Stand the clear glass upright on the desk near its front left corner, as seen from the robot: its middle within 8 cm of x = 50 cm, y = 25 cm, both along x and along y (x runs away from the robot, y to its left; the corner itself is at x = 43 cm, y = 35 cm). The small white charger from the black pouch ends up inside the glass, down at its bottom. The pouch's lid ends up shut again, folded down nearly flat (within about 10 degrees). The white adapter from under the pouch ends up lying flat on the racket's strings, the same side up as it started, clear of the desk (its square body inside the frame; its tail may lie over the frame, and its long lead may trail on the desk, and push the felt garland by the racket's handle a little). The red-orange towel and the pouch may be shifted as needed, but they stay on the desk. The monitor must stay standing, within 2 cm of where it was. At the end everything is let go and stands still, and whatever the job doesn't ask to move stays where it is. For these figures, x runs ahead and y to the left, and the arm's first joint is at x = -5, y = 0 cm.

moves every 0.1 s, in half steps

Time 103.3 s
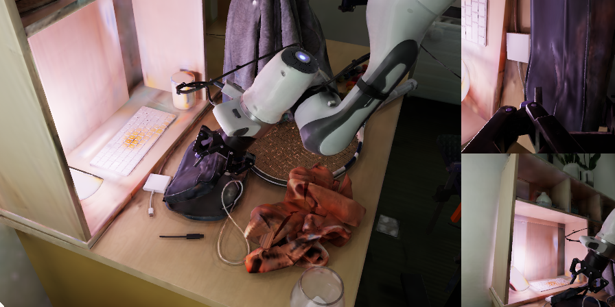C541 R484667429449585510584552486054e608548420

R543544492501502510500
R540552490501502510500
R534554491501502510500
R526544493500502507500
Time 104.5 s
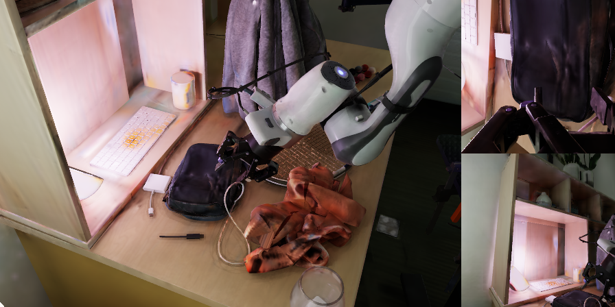C541 R496669427443581511580558485054e610545410

R522508495500500493500
R519508496500500493500
R515504495
R509500497
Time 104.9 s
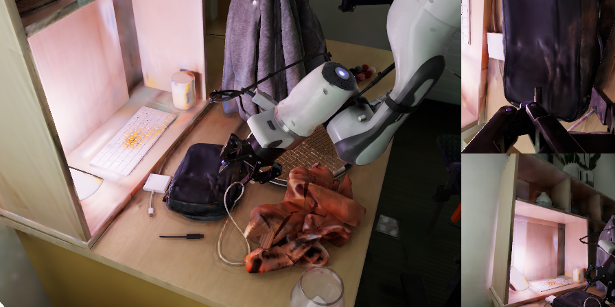C541 R498670427445583511581556486054e611545410

R506498499
hold
hold
hold
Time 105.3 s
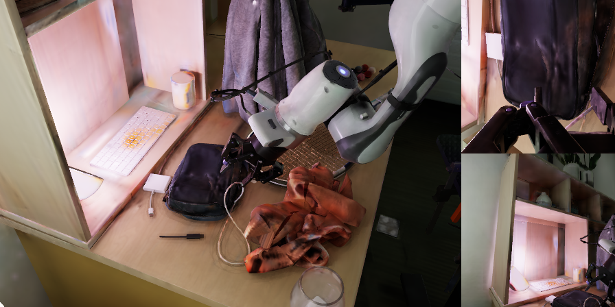C541 R499669427445583511582556485054e611544410

hold
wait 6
R493476500
R487450501
R476432504497504501500
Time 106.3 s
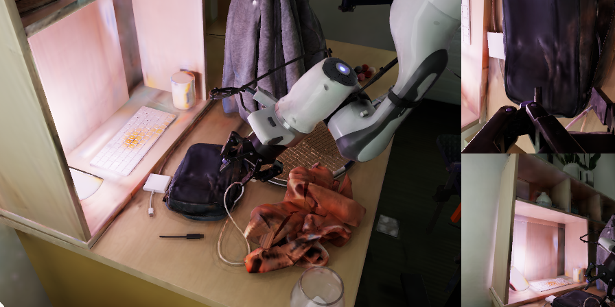C541 R499668426445583510582556485054e612543411

R466422509497508501500
R458438513489520502500
R454462516482530503500
R450490515476540504505
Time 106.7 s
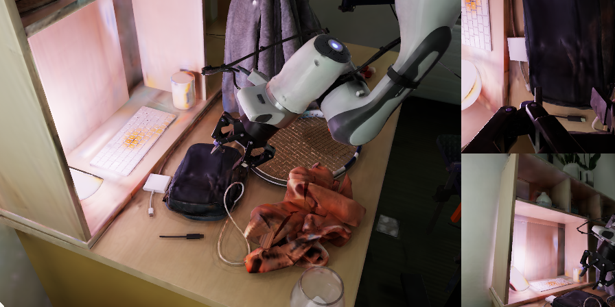C541 R494658428445583511580556476054e616539416

R445508515472544503505
R439518513471544505505
R432526513471546505500
R428528516471546505500
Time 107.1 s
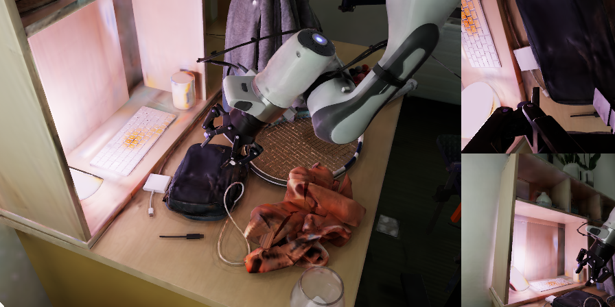C541 R488657431446584511570552451059e614541417

R425528516471546505500
R425528516471546505500
R424528518471546505500
R425528516471546505500
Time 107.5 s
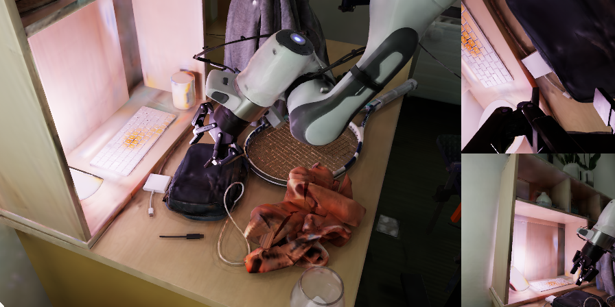C541 R480659434448584512553543427060e609547418

R424526515471546505500
R424526515471546505506
R424528515470546507506
R424528515470546507506
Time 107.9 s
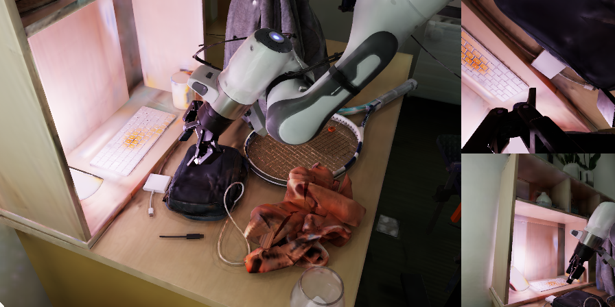C541 R472660436448585511532531411066e604553418

R424530515471544505500
R422528514471544505500
R422528514472544506500
R437524509480532506500
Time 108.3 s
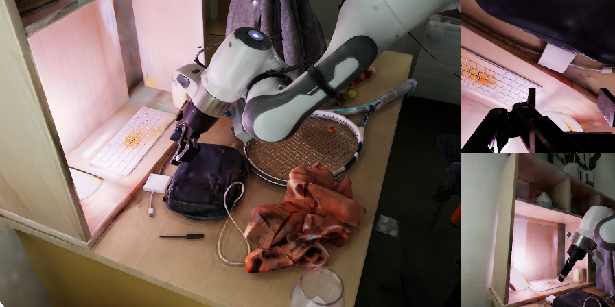C541 R464661439449586510510518402067e600560419

R442524508482528505500
R447524509483528504500
R449522510483526504500
R455520507488520504500
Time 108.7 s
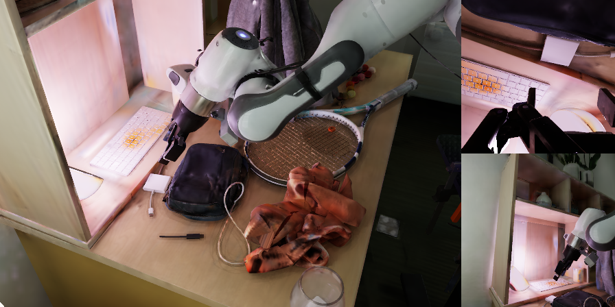C541 R459663440449586510496509400067e597566419

R461520506491516503500
R465520503492516502500
R465520503492516502500
R463518502491516503500
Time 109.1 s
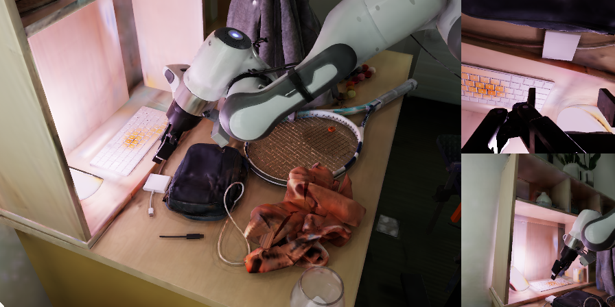C541 R456663441450586510488504401067e596570419

R463518502491516503500
R468518501493512503500
R474518500496506502500
R481516497
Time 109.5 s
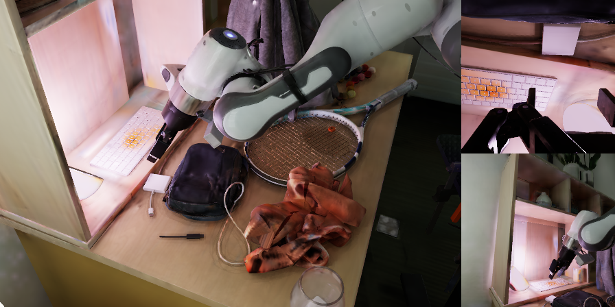C541 R454664442449586510482500402067e595573420

R483516496
R486514496
R486514496
R488512497
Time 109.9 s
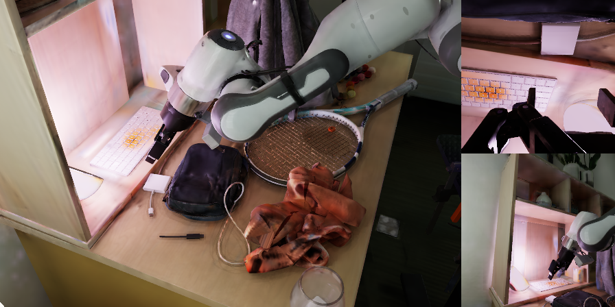C541 R453665442449586509481499402067e594575420

R491510496
R493504496
R498500496
hold
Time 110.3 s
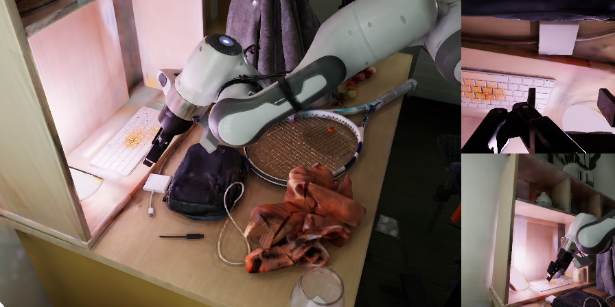C541 R452666441449585510481500402067e594577419

R502496501
R503498502
R503498502
R504500500
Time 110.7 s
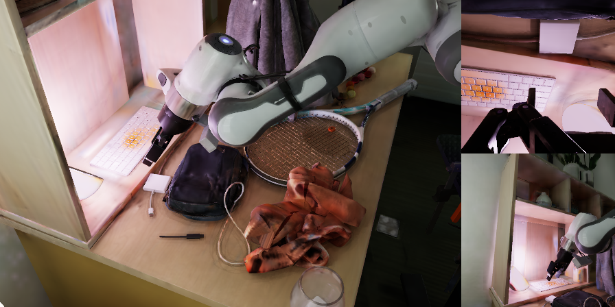C541 R451666442449585510482500402067e594577419

R504500500
R504500500
R504500500
R504500500
R498518503
R491538503500502500500
R484560506500504500500
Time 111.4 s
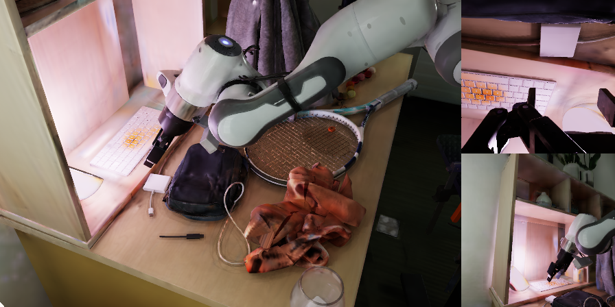C541 R452668442450586510482500402067e593579419

R473574509
R469574508501506503500
R466568509500506504500
R470556507500506504500
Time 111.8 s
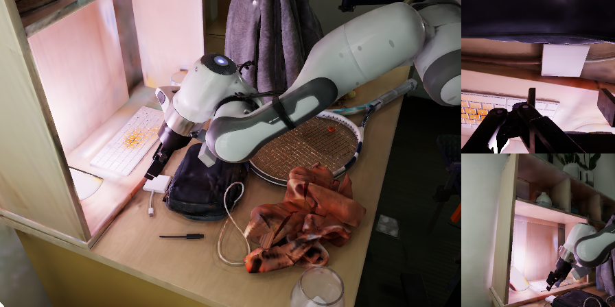C541 R451679442451587510482501402067e592588420

R473546504500506504500
R476528504498506506500
R479522503498506506500
R483520504500506504500
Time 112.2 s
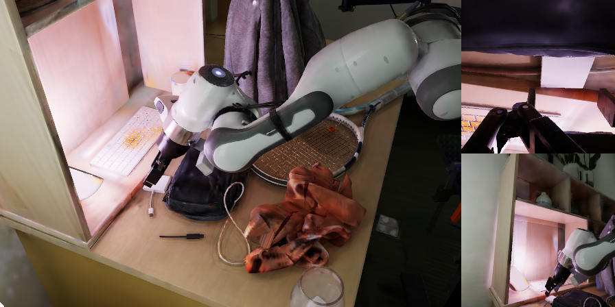C541 R449683442451586510482501402067e591595420

R485520505500506504500
R488516504500506504500
R488516504498506503500
R488516504498506503500
